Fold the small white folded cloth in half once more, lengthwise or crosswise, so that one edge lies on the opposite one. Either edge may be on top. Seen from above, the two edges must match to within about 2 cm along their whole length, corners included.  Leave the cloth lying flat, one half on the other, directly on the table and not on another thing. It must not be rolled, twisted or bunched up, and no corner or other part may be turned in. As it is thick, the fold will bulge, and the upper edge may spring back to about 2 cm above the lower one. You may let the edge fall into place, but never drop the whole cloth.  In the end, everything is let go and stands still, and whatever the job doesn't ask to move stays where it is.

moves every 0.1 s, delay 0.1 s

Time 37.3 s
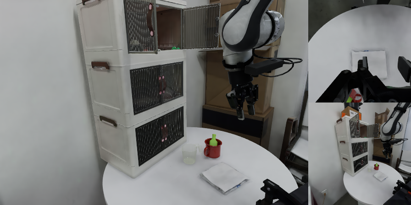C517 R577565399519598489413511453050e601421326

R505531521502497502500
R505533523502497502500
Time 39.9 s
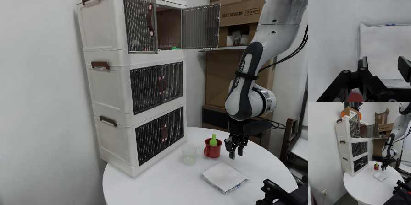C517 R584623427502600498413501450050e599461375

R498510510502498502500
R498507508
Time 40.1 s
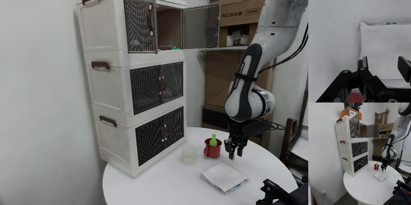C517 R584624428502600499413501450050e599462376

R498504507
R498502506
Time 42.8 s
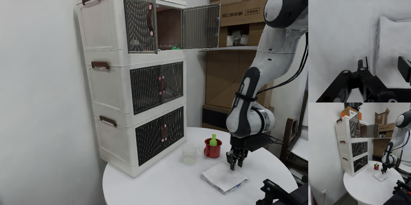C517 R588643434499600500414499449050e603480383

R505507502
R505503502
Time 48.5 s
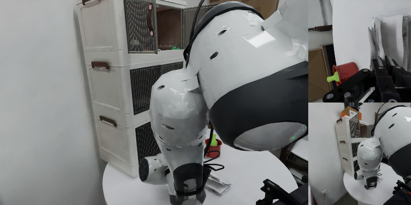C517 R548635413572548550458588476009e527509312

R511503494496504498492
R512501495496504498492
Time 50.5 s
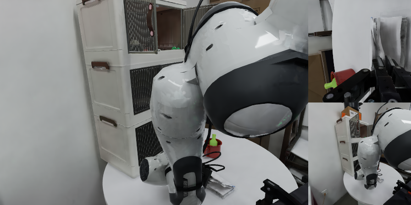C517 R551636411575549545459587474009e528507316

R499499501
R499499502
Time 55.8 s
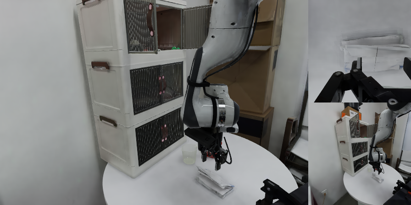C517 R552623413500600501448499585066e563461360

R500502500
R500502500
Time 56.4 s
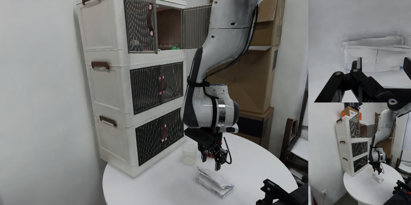C517 R551624413499600500448500585066e563462361

R500537500
R501540502
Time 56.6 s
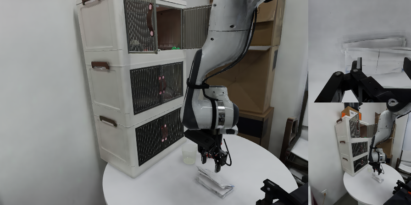C517 R551626412500600499448501585066e563464362

R501537505
R501532506
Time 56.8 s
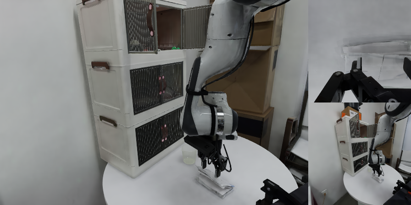C517 R551632412500600499447501585066e562468364

R499527506
R499525506
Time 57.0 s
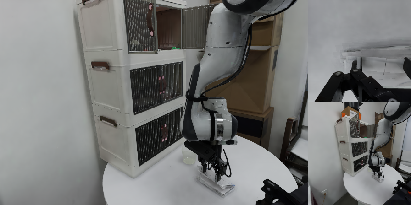C517 R552636412500600499448501585066e562472365

R499517505
R500511504
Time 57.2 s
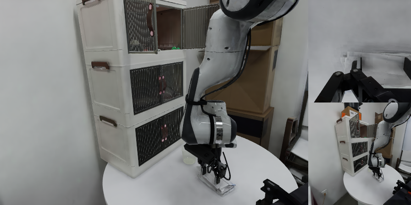C517 R551640412500600499448501585066e562475367

R501506504
R500504503
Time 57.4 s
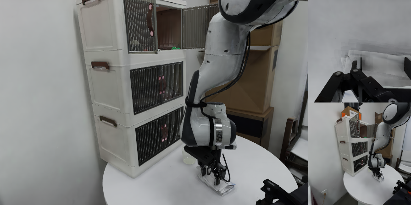C517 R551641412500600499448501585066e562477367

R499482502
R499462501
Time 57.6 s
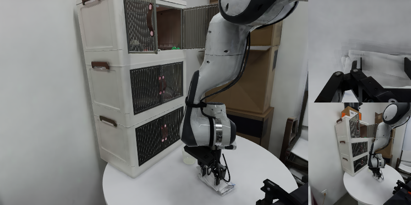C517 R551641413500600499448501585066e562477367

R499439500
R502418498
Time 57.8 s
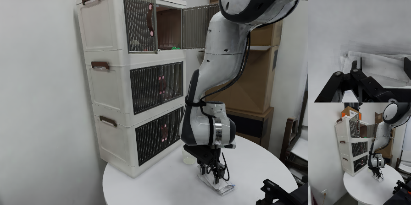C517 R551639414500600500448500585066e562475367

R504429492
R505447486
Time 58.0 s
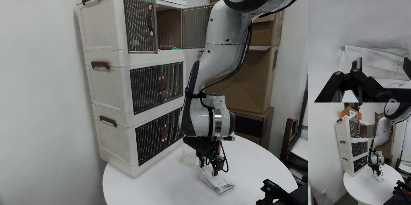C517 R550633416499600501447498585066e562471365

R506470483
R509487484498502498500
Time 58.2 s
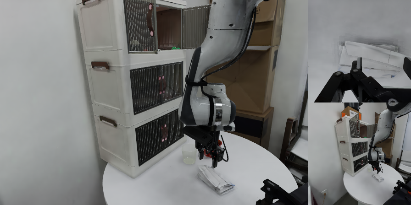C517 R549622417498600501446498584066e563462361

R509494487498502497500
R507494490499502497500
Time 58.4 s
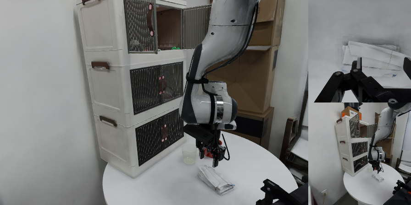C517 R550621416498600501446498584066e563460360

R504493493
R501493495
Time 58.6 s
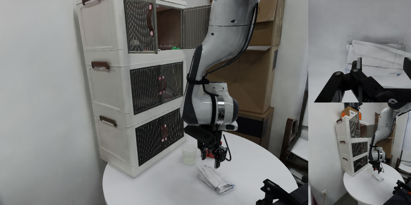C517 R551621414500600500448500585066e563460359

R500493497
R500495500
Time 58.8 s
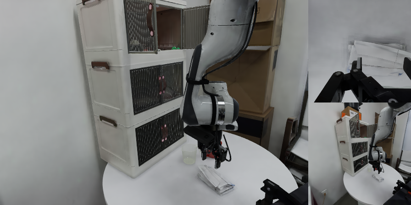C517 R551621413501600500448500586066e562459358

R501497501
R501499502
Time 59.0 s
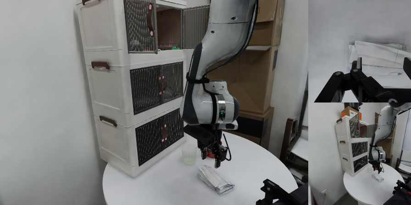C517 R551620413501600500448500585066e562458357

hold
R500502501
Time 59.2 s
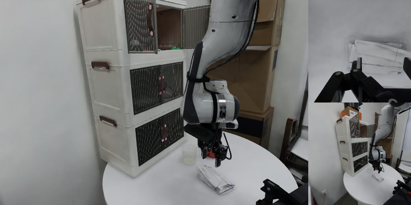C517 R551619413501600500448500585066e562458357

R500502500
R500502501
R500502501
R500502501
R500502501
R500502501
R499502501
R499502500
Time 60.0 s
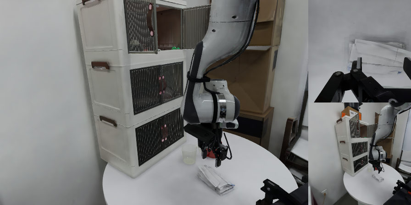C517 R552619413501600500448500585066e562458357

R499502500
R498502500
R499502501
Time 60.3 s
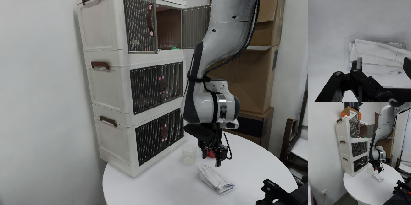C517 R552619413501600500448500585066e562458357

R499502501
hold
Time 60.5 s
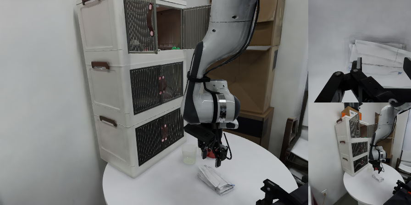C517 R552619413500600500448500585066e562458358

R500501501
R500501502
R500501502
R500501502
R500501502
R500501501
R500501501
R500501502
R499501502
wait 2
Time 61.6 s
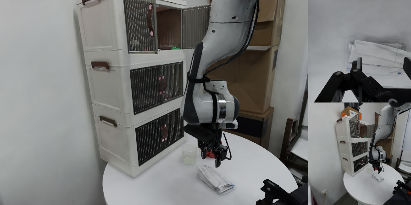C517 R551620413500600500448500585066e562458358

done
